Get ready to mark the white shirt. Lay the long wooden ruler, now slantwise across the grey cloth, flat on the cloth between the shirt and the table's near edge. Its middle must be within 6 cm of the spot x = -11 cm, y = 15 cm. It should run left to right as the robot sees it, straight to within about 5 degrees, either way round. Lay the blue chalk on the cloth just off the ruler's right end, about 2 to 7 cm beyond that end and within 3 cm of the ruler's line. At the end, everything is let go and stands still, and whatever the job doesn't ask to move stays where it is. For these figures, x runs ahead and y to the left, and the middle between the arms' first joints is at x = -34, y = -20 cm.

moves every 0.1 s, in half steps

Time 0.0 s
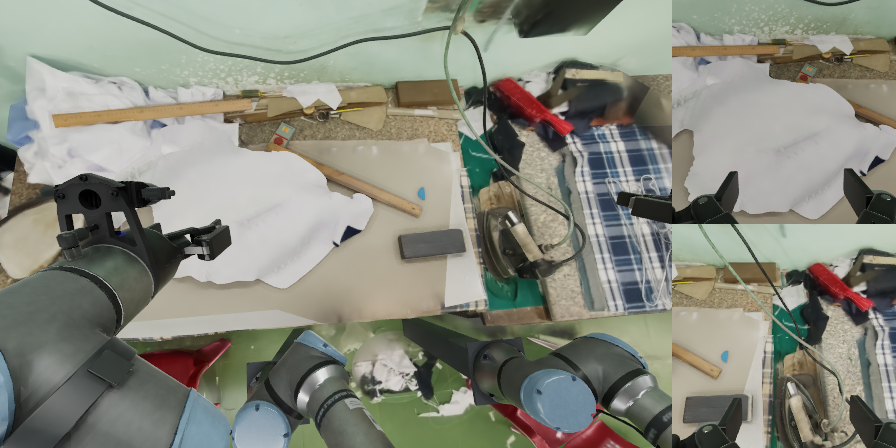C579 R628608289496587548600500509088 L449610274499588548600498506087

L512512511498494500500
L524526522497488497500
L549554544491476494500
L571578565488466491500
L594600585482456488500
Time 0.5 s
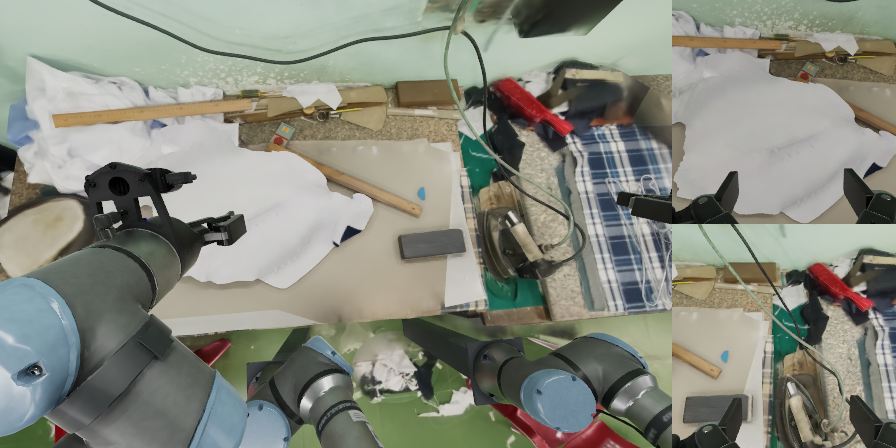C579 R628608289496587548600500509088 L454615279497589545599496515087

L611616599480448487500
L621626608478442487494
L629632611478440487494
L632636614478438487492
L634638615478438487490
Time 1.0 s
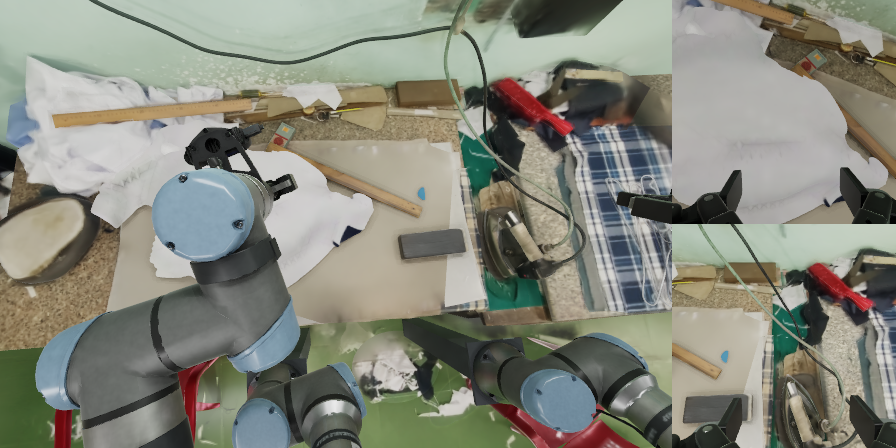C579 R628608289496587548600500509088 L472634294493594532590492543082

L635636617478438487495
L635636617478438487500
L635636617476438486500
L635636617476438486500
L633638616476438486500
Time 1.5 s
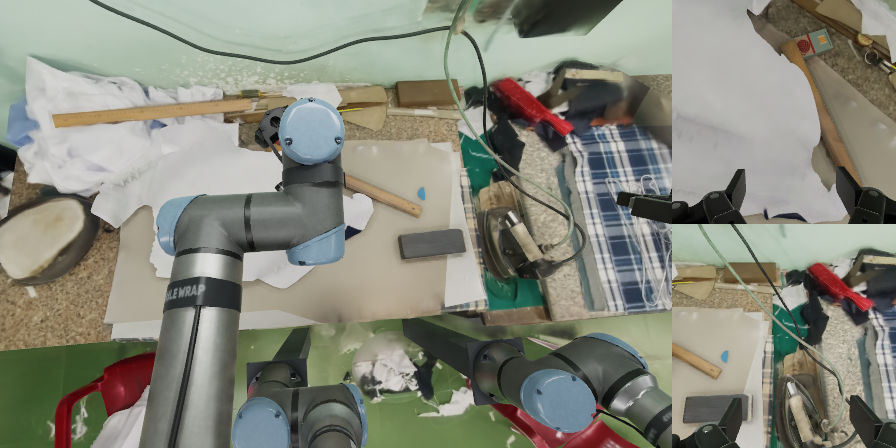C579 R628608289496587548600500509088 L491654312492598518571493570077

L633638616476438486500
L627632609478440487495
L620626603480444487495
L600604584484454490494
L581582568485462493490
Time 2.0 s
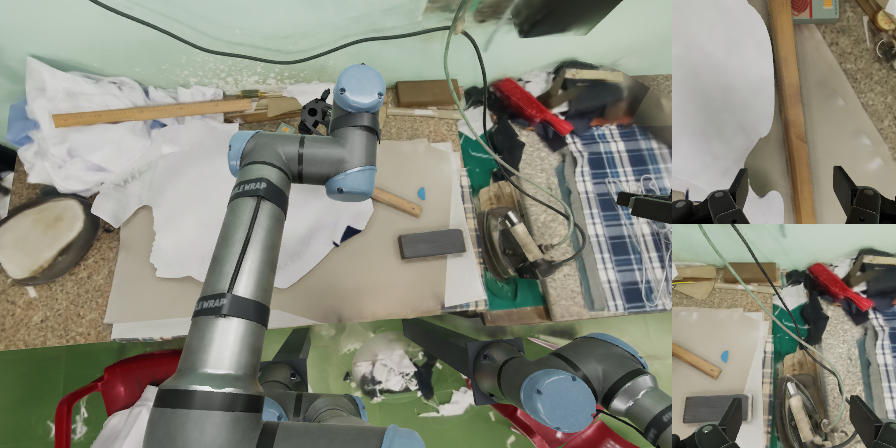C579 R628608289496587548600500509088 L509673328495600505547498588072

L553556545491476496500
L533534526495484497500
L519518515497492497500
L509508506
L505504503
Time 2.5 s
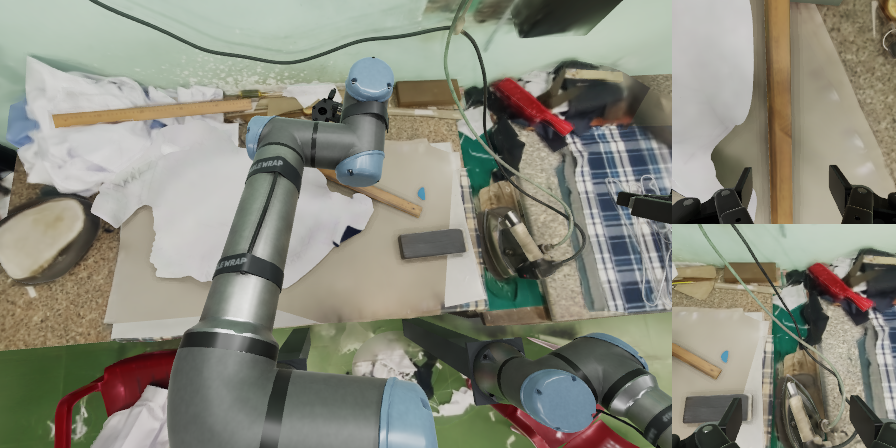C579 R628608289496587548600500509088 L515678332496600502539500592067

hold
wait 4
L498518500
L498538500
L498578500
L497614497
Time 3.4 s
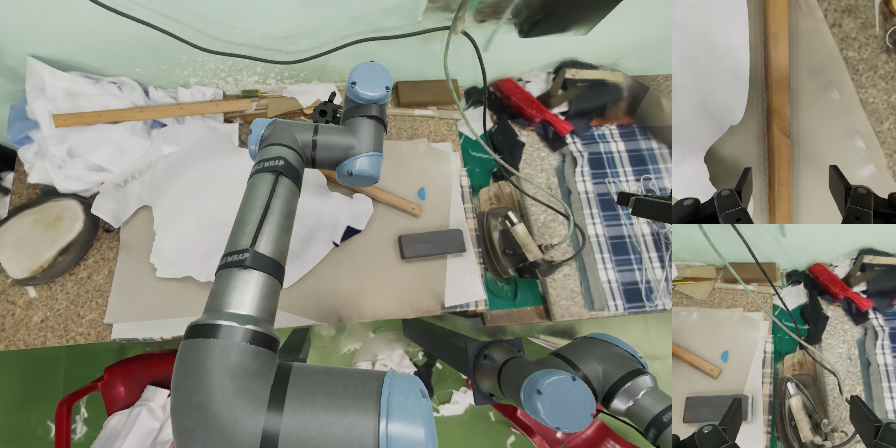C579 R628608289496587548600500509088 L515683332497600501539500592067

L497636497
L497646497
L497628497
L497606497
L497580497
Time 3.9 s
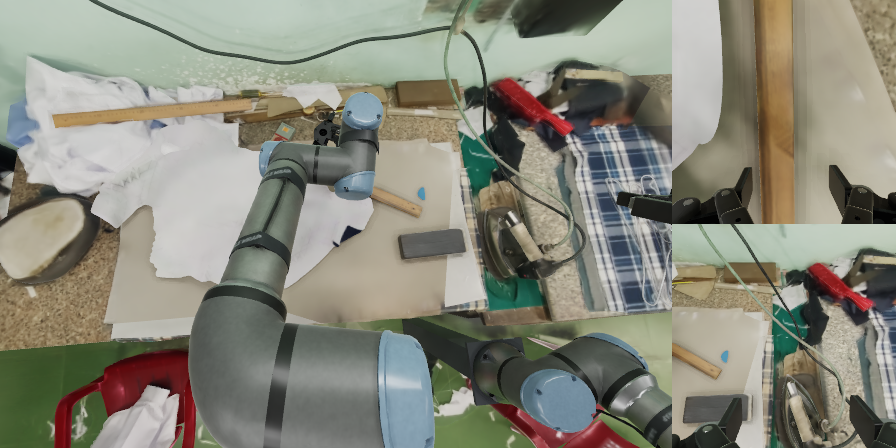C579 R628608289496587548600500509088 L515702332497600501539500592067

L496562499
L498542500
L498526500
L498516500
L498508498
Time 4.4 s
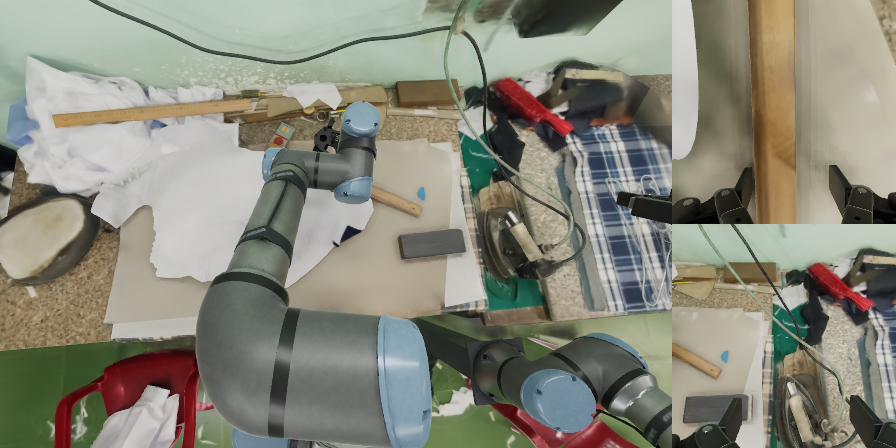C579 R628608289496587548600500509088 L515708332497600501539500592067

L498506498
L498502498
hold
hold
hold
hold
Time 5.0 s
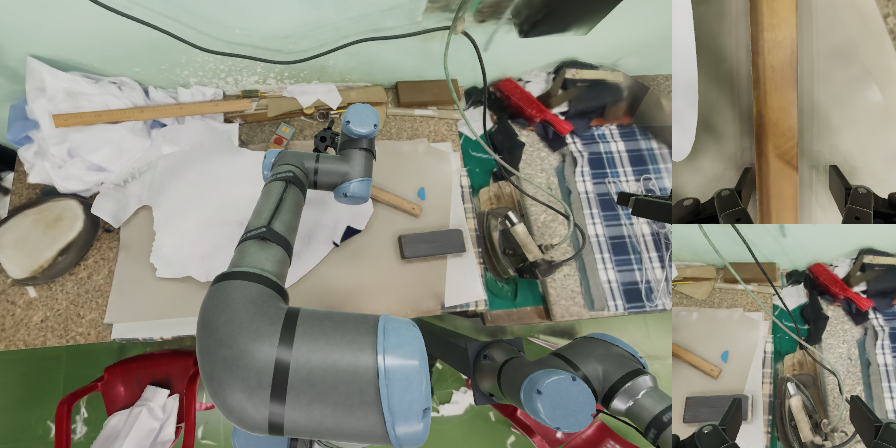C579 R628608289496587548600500509088 L515708332497600501539500592067

L498498502500500500460
L498498502500500500460
L500498500500500500460
hold
L500498500500500500460
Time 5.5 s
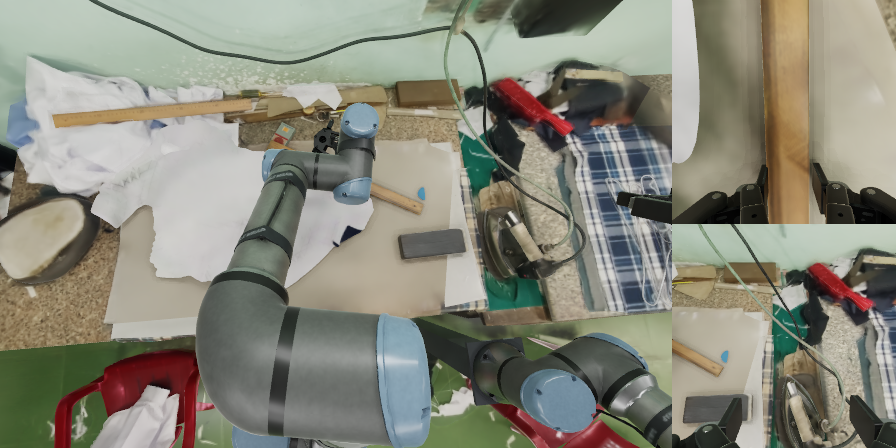C579 R628608289496587548600500509088 L515708332497600501539500592037

L500498502500500500460
L500500502500500500464
L502500502502500500465
L502500502502500500464
hold
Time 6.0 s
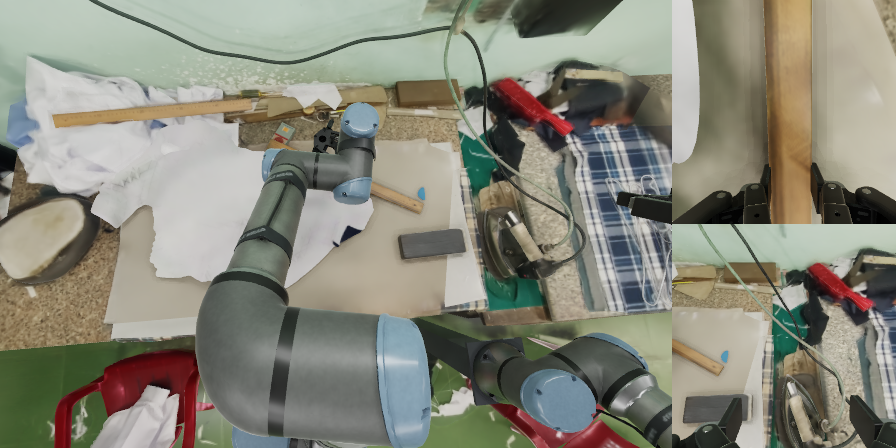C579 R628608289496587548600500509088 L514708332497600501539500592035

hold
hold
hold
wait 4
L498478500
L498458500
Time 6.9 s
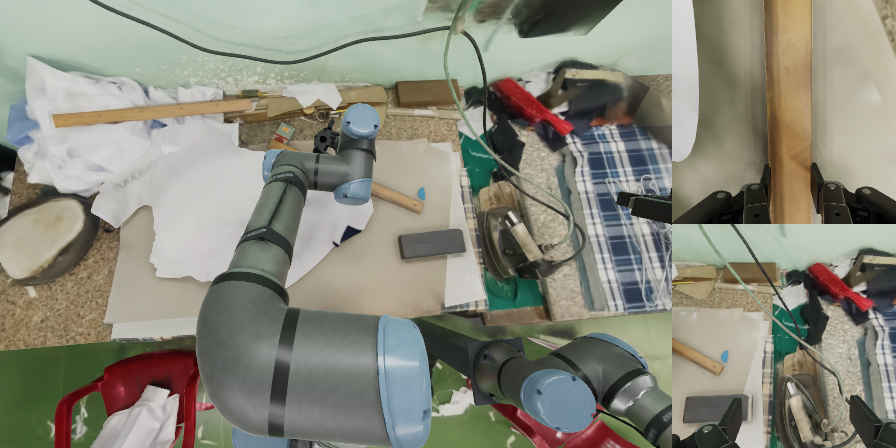C579 R628608289496587548600500509088 L515708332496600502539500592035

L498412500
L500372502
L496332499
L493306494
L473306463500496500490
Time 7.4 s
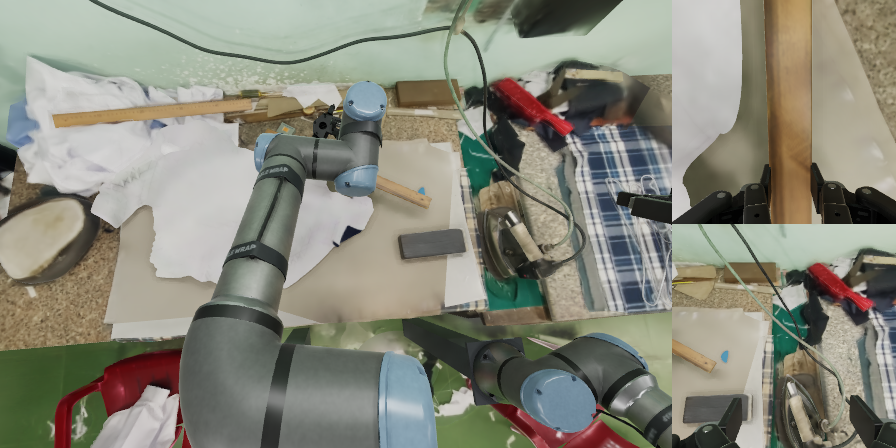C579 R628608289496587548600500509088 L514689332496600502539500592035

L456314433500492500490
L429358389500484500490
L409400358500478498490
L395442332498474498490
L387470320498472498490
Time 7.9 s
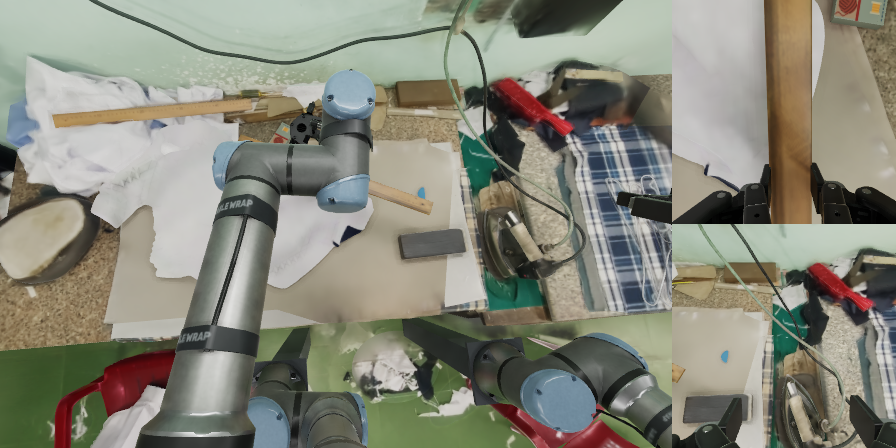C579 R628608289496587548600500509088 L504668315497600501531500595035

L384488314498472498490
L383496311498472498490
L383500309498472498490
L381502309499472496490
L383502309501472496490
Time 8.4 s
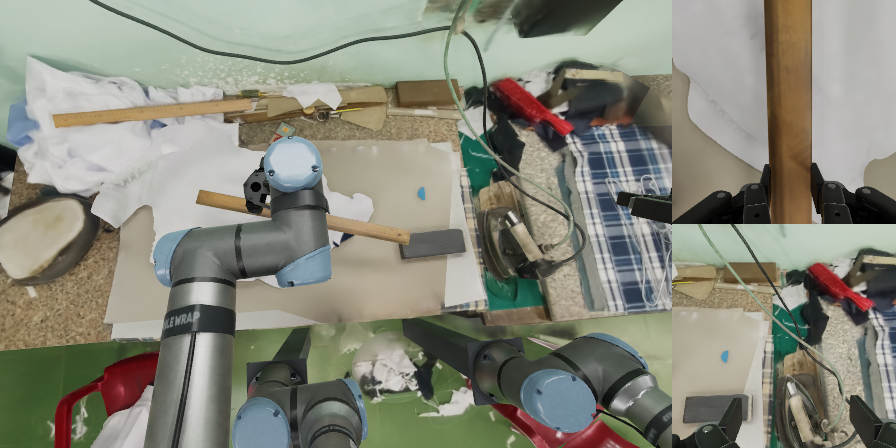C579 R628608289496587548600500509088 L486667287498600500517500599035

L383504309501472496490
L384504307500472498490
L384504307500472498490
L385518310498472498490
L387530312498470498490
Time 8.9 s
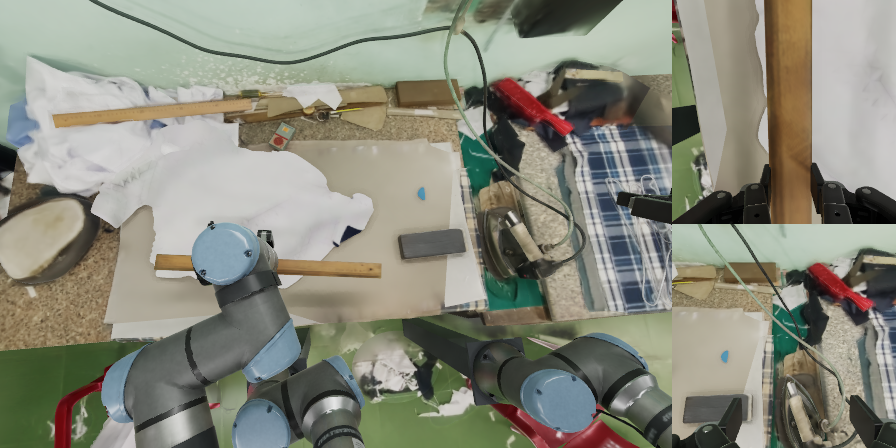C579 R628608289496587548600500509088 L467667258499600500502500600035

L402574334498474498490
L416612356498478498490
L441654398500486498490
L462684432500492498490
L478686462
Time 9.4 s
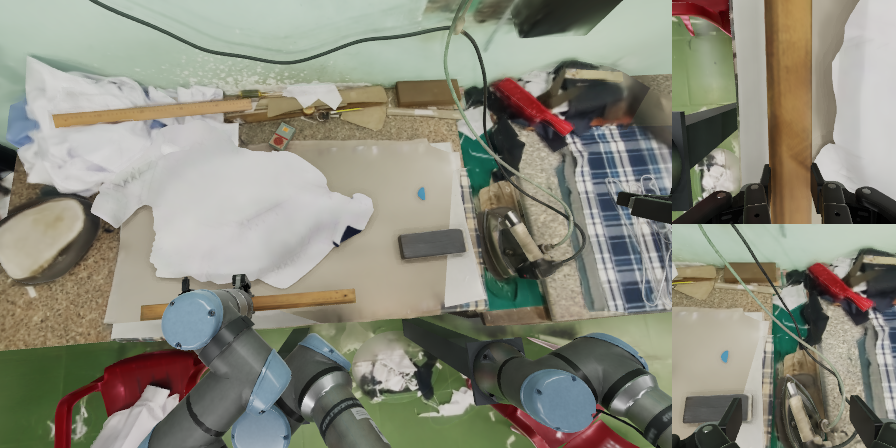C579 R628608289496587548600500509088 L455684239500600500492500600035

L490678479
L496644489
L501612494
L501582496
L502562498
